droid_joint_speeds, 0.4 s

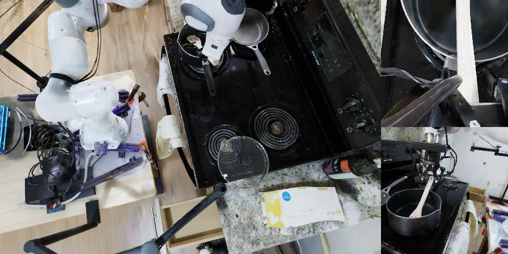R joints 88 75 -106 -123 78 76 46, 499 132 183, -4 21 -98, 99 17 -1, 47. Camera 287 -370 961, 7 28 -96, 97 -25 0

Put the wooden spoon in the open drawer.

[0.01, -0.01, 0.00, 0.00, -0.01, 0.01, 0.00, 0.46]
